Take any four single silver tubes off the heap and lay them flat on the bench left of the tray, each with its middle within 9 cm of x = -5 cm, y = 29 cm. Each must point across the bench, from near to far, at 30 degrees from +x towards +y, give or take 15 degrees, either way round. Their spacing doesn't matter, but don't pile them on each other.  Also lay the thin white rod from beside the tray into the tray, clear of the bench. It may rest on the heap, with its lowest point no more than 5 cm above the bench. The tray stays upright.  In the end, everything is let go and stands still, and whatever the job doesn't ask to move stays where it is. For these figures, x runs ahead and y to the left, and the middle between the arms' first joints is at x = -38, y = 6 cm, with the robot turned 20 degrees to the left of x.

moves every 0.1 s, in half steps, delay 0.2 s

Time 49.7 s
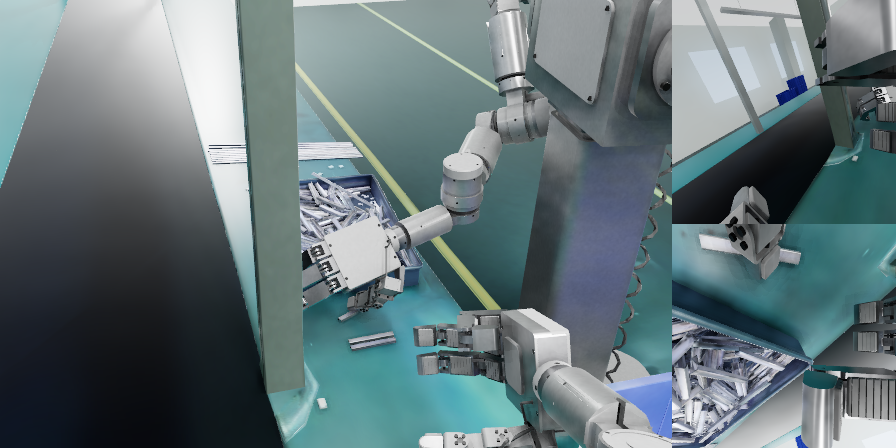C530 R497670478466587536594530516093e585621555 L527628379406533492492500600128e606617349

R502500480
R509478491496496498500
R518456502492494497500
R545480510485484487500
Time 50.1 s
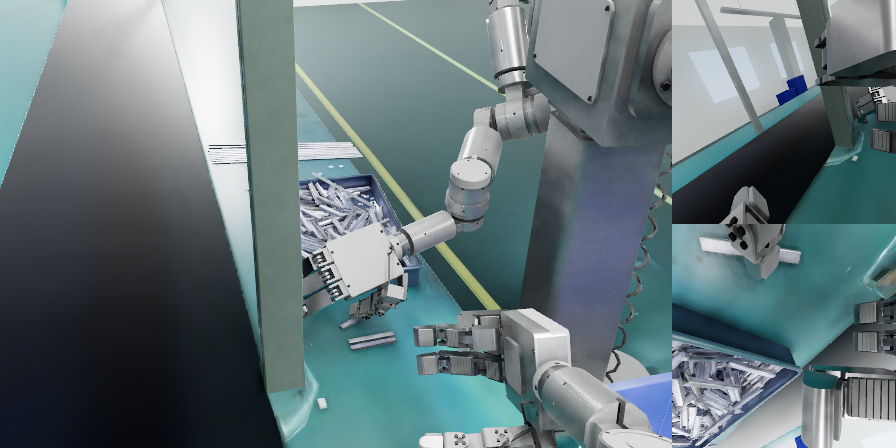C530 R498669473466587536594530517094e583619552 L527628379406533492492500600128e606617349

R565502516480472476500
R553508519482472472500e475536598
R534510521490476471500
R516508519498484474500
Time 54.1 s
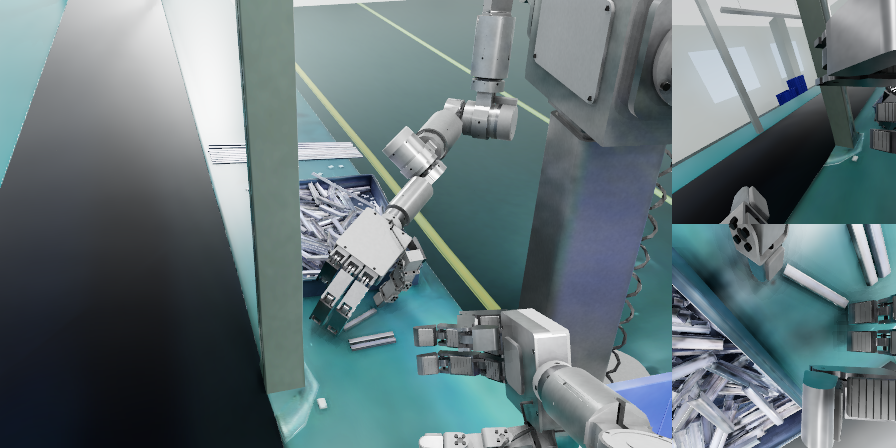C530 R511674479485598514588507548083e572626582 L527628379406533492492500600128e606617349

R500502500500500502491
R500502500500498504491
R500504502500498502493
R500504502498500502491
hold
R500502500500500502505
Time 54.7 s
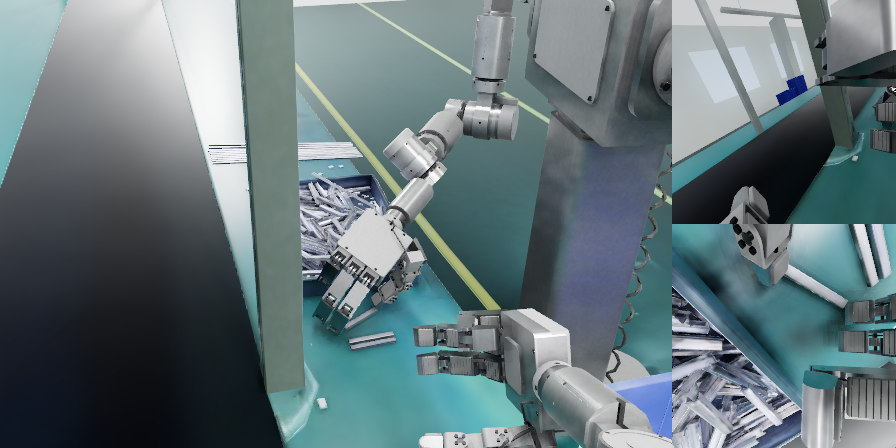C530 R511675479483598513587508549068e573627583 L527628379406533492492500600128e606617349

R500496500
R500492500
R500488502
R500484502
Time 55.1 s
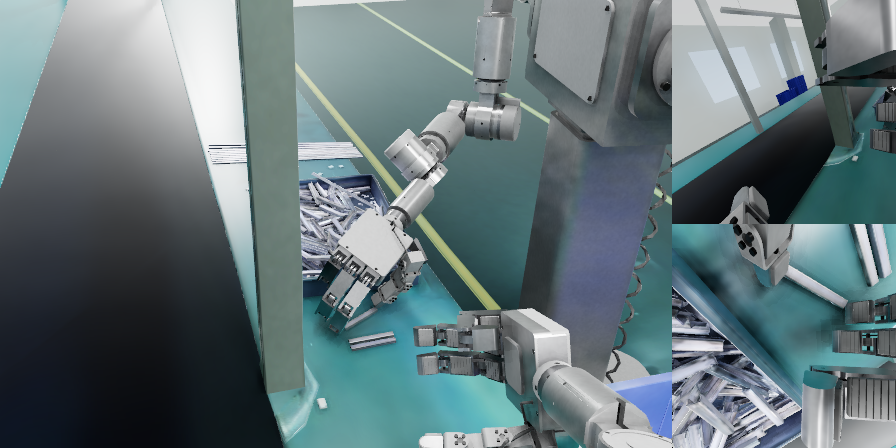C530 R511675480483598513587509548066e574627583 L527628379406533492492500600128e606617349

R498482500
R498480500
R500488500
Re508504497
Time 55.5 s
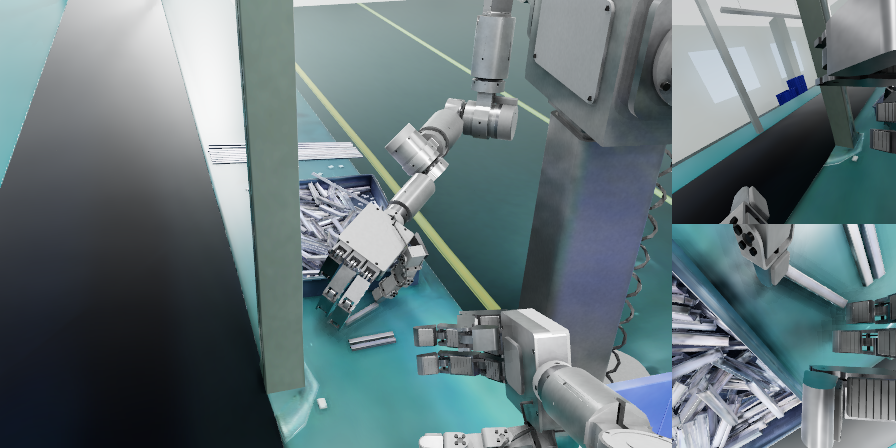C530 R511672480483598513587508548066e572627584 L527628379406533492492500600128e606617349

Re510504495
hold
hold
hold
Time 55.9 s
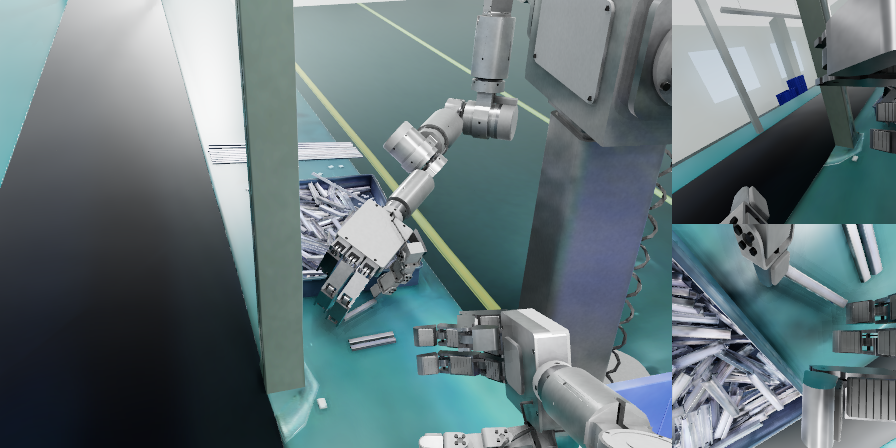C530 R510671481483598514587509548066e572627584 L527628379406533492492500600128e606617349

hold
R499486488512510495500
R500470478523520488500
R503468466523534488500
R506476458523544492500e572466344
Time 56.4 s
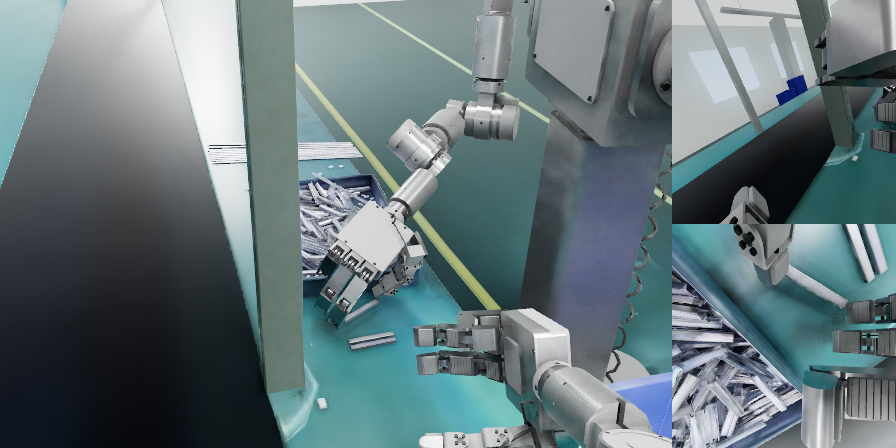C530 R511670479487597521590503544066e574626578 L527628379406533492492500600128e606617349

R513498467504540498500e586476389
R514518481483536507500
R510534497481526510500
R508534503483514511500
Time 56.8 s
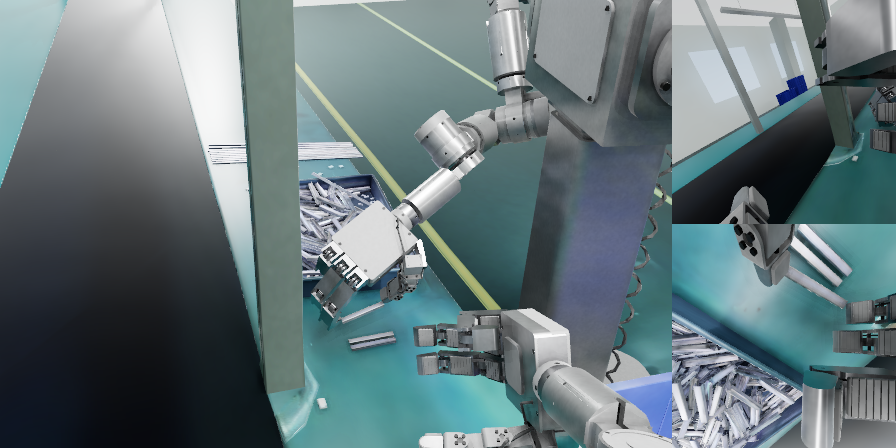C530 R512666471498596529599497516066e585621555 L527628379406533492492500600128e606617349

R506528503489508507500e509508511
R504524504494504503500e493506511
R500514504498500502523
R500504502502500502523
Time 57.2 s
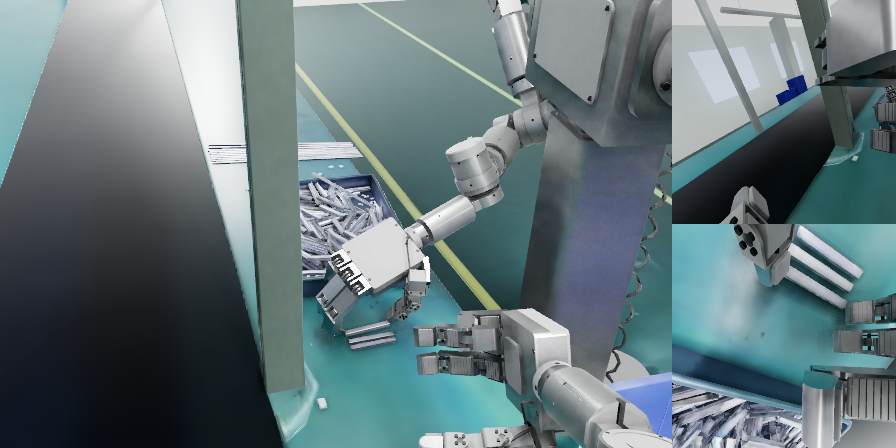C530 R515673471497598517600503504066e593622553 L527628379406533492492500600128e606617349

R500500500500500500508
hold
hold
hold
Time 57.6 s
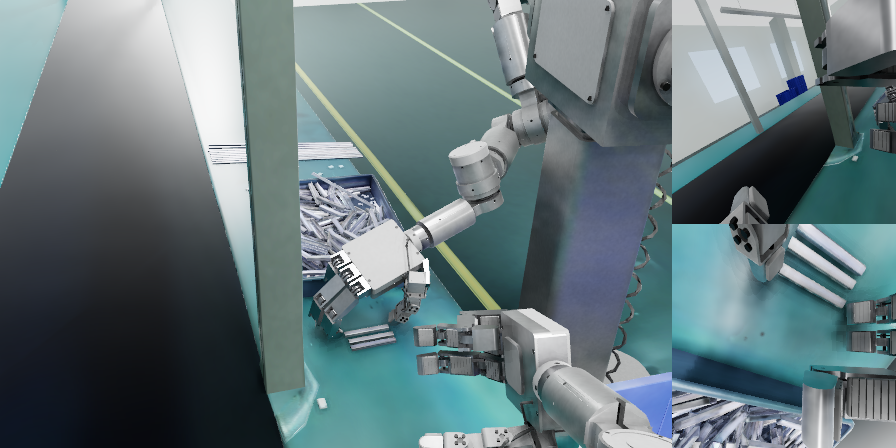C530 R514674471495599517600504504082e593622554 L527628379406533492492500600128e606617349

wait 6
R501472506500498502500
R503444510498494504500
R513436539491478511500
R522434566488464521500
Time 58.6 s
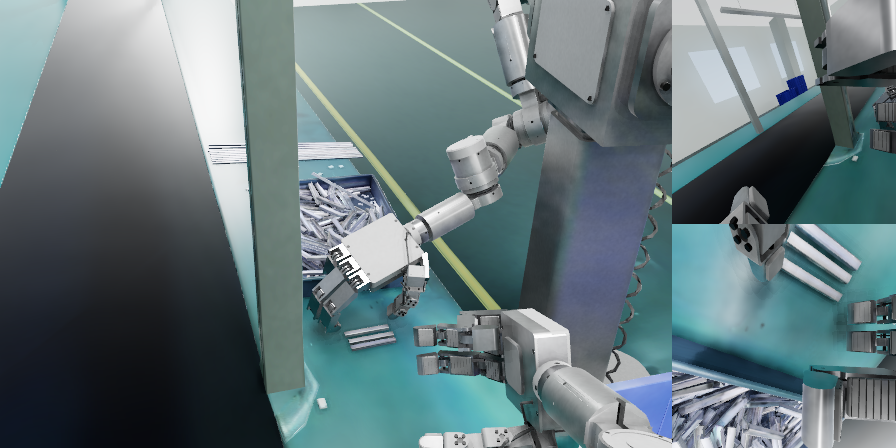C530 R514670473493598517600506505082e593624559 L527628379406533492492500600128e606617349

R528444595492450525506
R528454619498438528506
R519464630504436524506e393448742
R512472638512436523505e393396720
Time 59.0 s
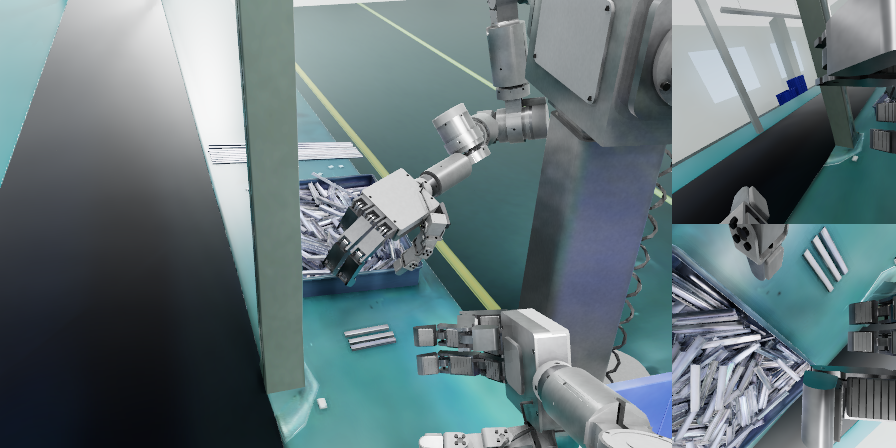C530 R518655489474596505591523535086e588630590 L527628379406533492492500600128e606617349

R509482633517436516506
R501492631519438510505
R494496618520444506505
R495502608520450502500
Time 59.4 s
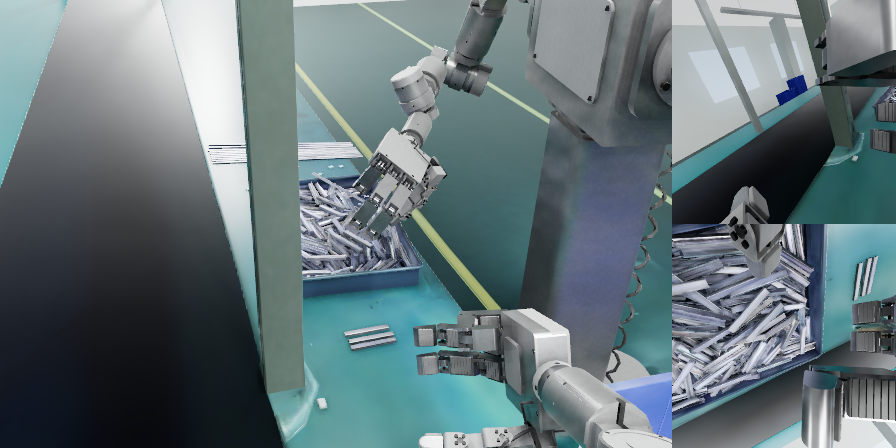C530 R521650517461592496560529575092e566610633 L527628379406533492492500600128e606617349

R490508593518458500500
R491514578514462497500e488476505
R493522560510472495500e497506492
R496528544508478497500
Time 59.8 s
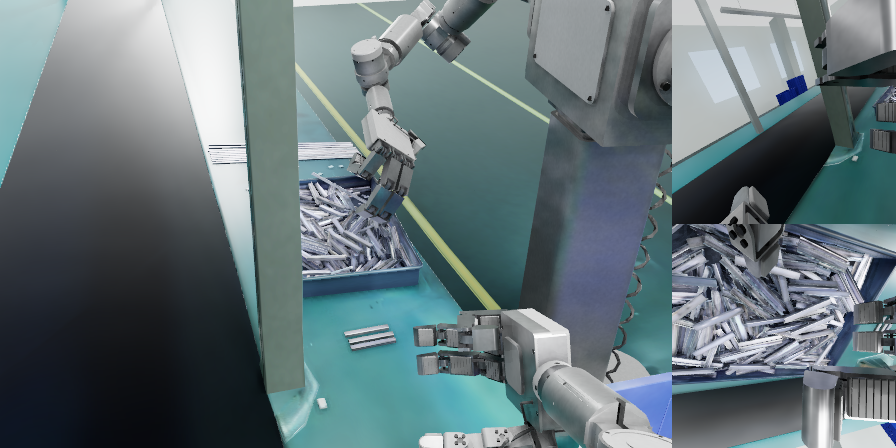C530 R520651539463593494529517594095e557590645 L527628379406533492492500600128e606617349

R498528522506488499500
R499526506
R500516502e507518493
Re506512497
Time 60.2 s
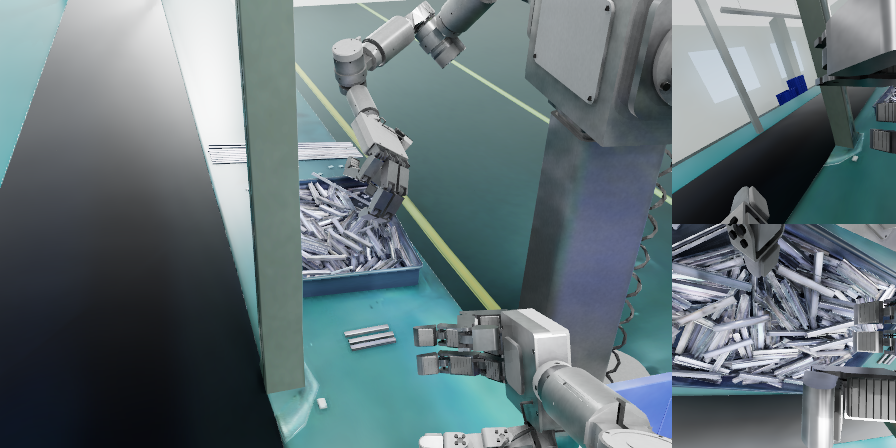C530 R519656547466594495517511598095e556591643 L527628379406533492492500600128e606617349

hold
hold
hold
R502506498500492500488
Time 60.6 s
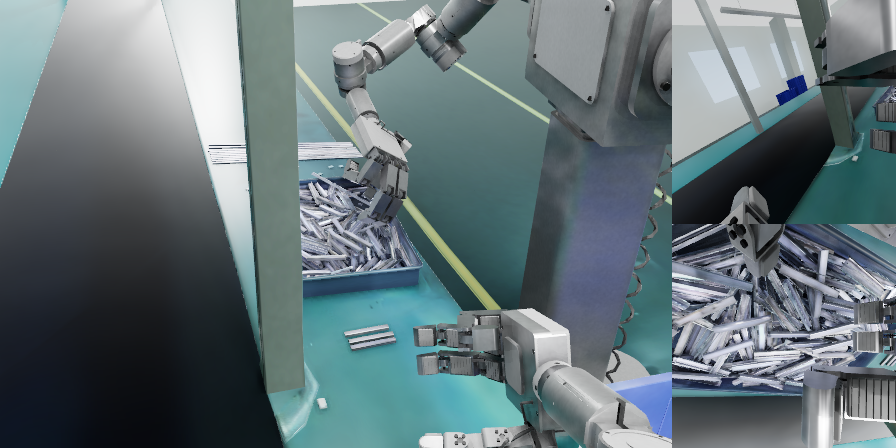C530 R519657547466594495517511598095e556593642 L527628379406533492492500600128e606617349

R502512496500486500488
R502516496500490500505
R502520498
R500518500
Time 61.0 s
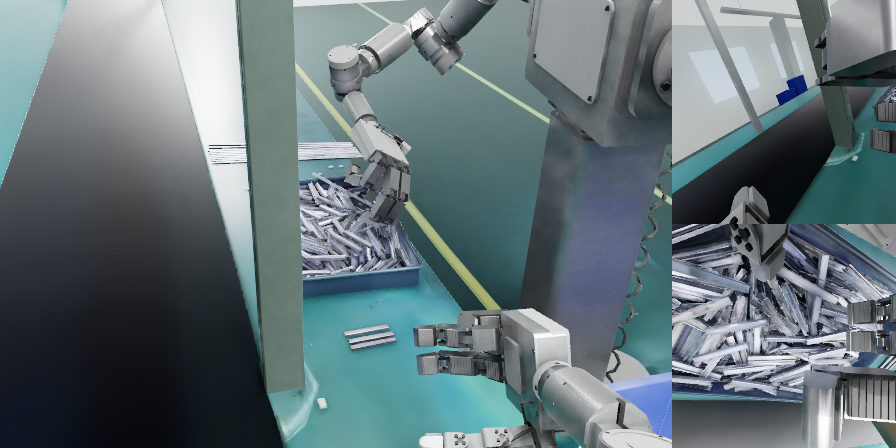C530 R520660546467594493511511599082e555594640 L527628379406533492492500600128e606617349

R500516500
R500514500e505518490
R500510500e507516491
R500506498
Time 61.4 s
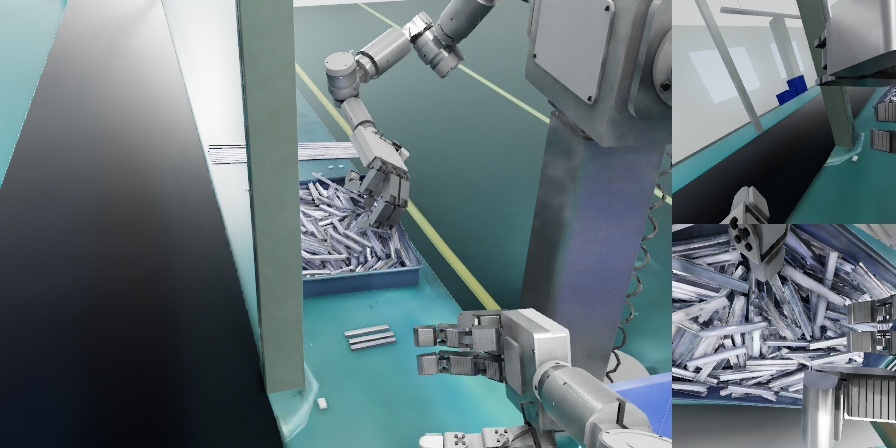C530 R519663546466594493510511599082e555596638 L527628379406533492492500600128e606617349

R500502498
R502500500
hold
hold
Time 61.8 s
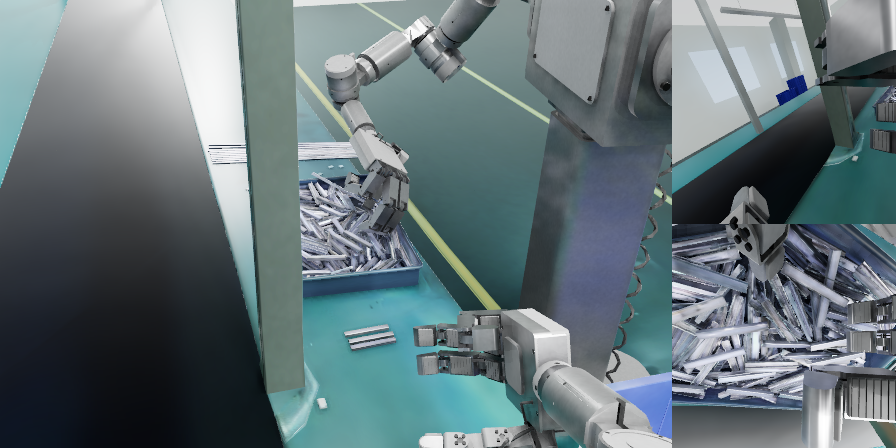C530 R519664546466594492510511599082e555598637 L527628379406533492492500600128e606617349

hold
hold
R500502500498498500491
R500502500498498500491
R500502500498498500492
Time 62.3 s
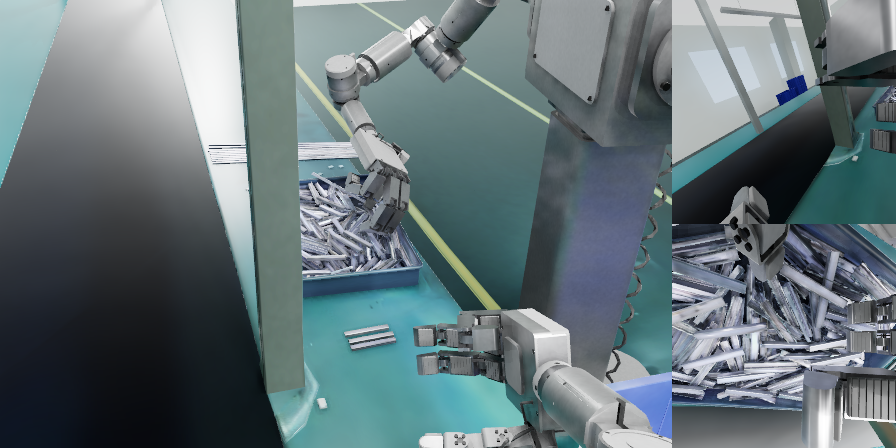C530 R519664546466594492509512599079e555598637 L527628379406533492492500600128e606617349

R498504502496498500491
hold
R500500500498500500505
R500494498
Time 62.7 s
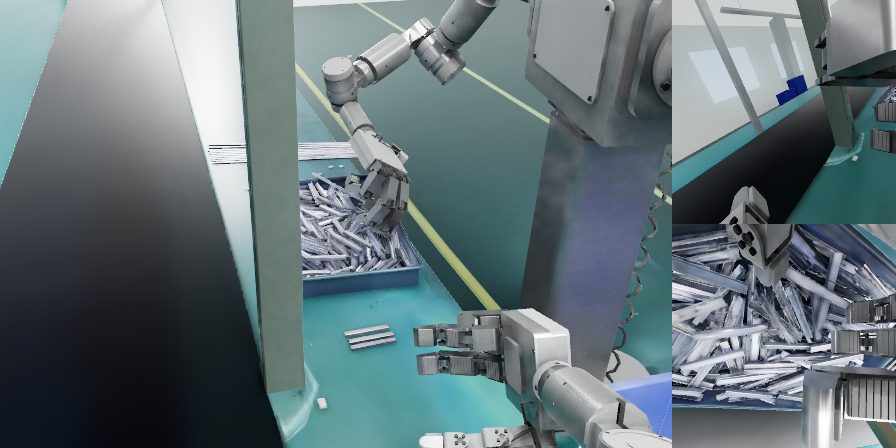C530 R519664546467594490508513599066e555599636 L527628379406533492492500600128e606617349

R500490500
R500482500
R500474500
R500472500
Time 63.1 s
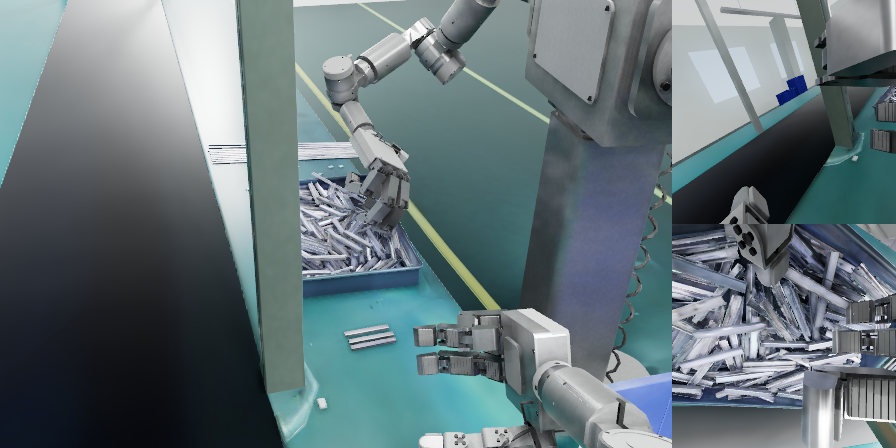C530 R519663546467594490508514599066e556598636 L527628379406533492492500600128e606617349

R498472502
R498486502
hold
hold
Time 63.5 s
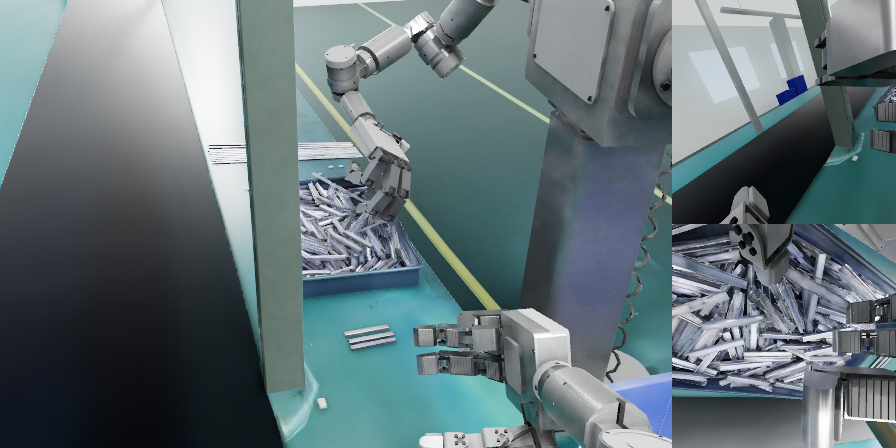C530 R520658546467594490508514599066e556596639 L527628379406533492492500600128e606617349

hold
R499478490496508502500
R500458478494516503500
R502466458490532503500
R501480440484546505500
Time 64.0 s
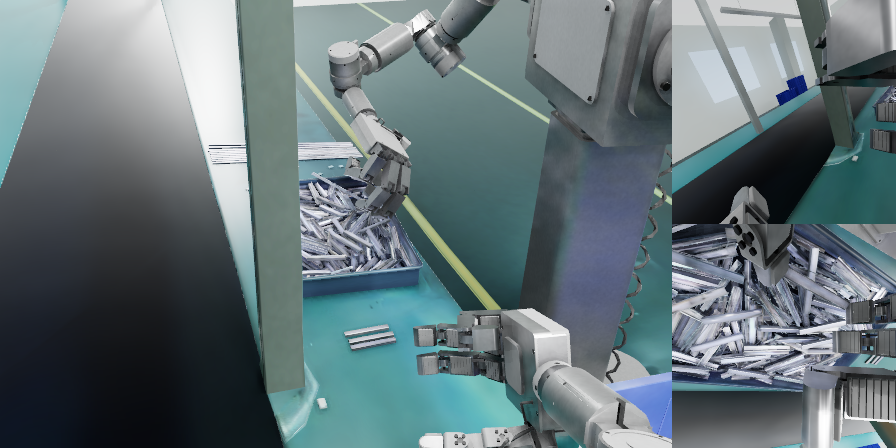C530 R519654544465593489512516598066e557596640 L527628379406533492492500600128e606617349

R500492426480556502500
R502498412478564498500
R500506402480568494500
R499510396483568490500
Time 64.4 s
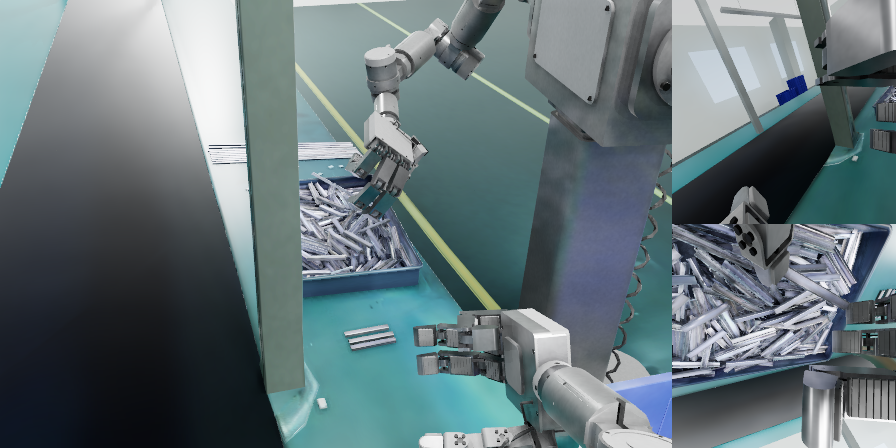C530 R519649530459591492546528584066e568603641 L527628379406533492492500600128e606617349

R494516387489566487500
R492522381493564483500
R490526387500558482500
R489528395506550480500
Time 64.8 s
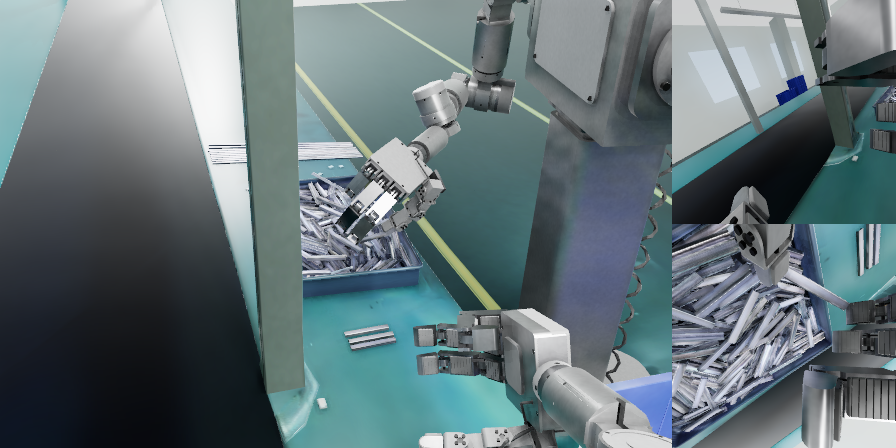C530 R518653507464593503583531547066e582625616 L527628379406533492492500600128e606617349

R488532409512540481500
R487532419516532483500
R486534435517522487500e524454360
R489536447517516489500e508450388
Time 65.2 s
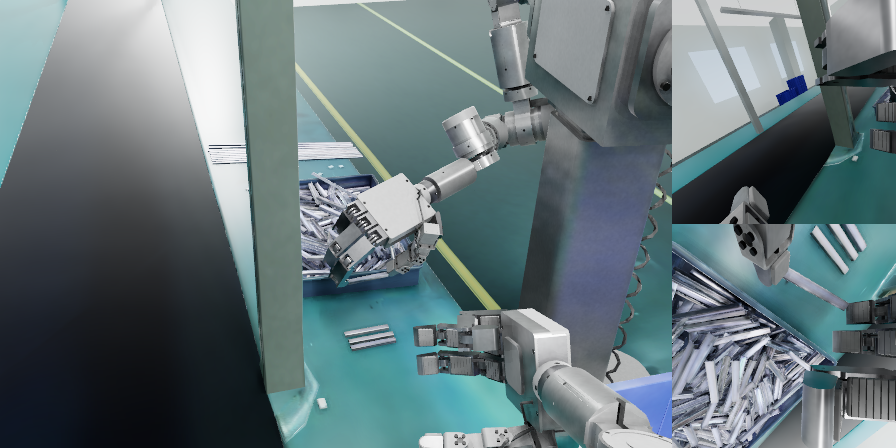C530 R515661485480596520597516517066e594630575 L527628379406533492492500600128e606617349

R493538463511510493500
R496538482508506497500
R497530492
R498522496
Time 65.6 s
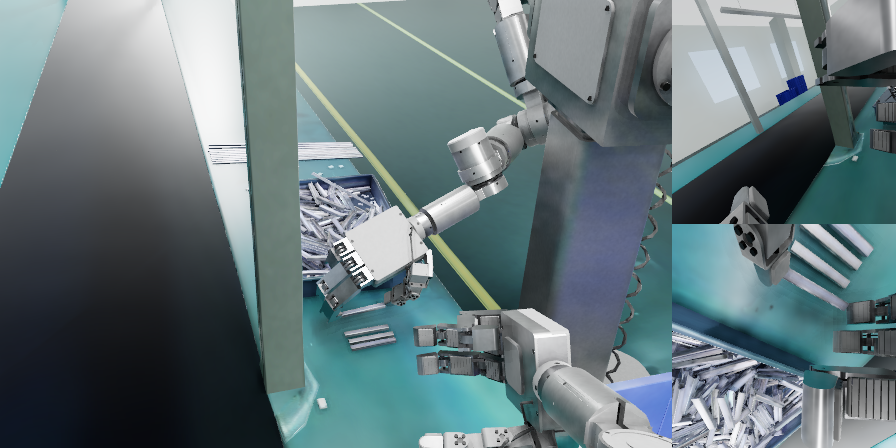C530 R514670476490594532599508507066e595622554 L527628379406533492492500600128e606617349

R500512498500498500523
R500502500500498500523e492502505
R500502500500500500508
hold
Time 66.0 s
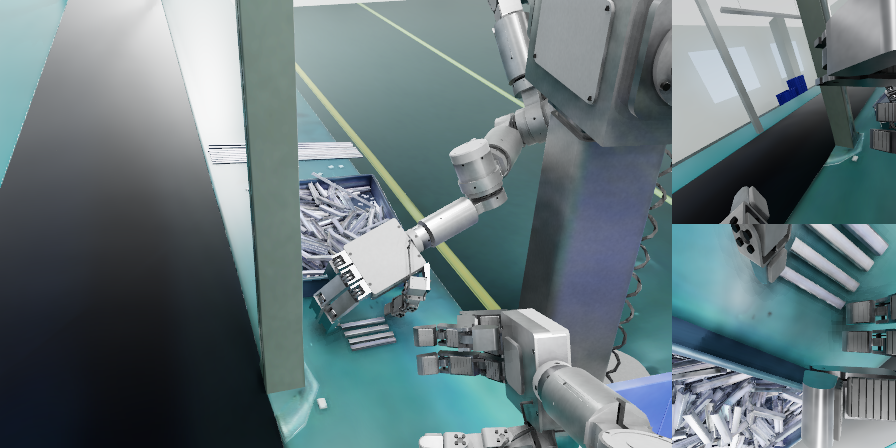C530 R513673476491594533600508506078e594621552 L527628379406533492492500600128e606617349

hold
hold
hold
hold
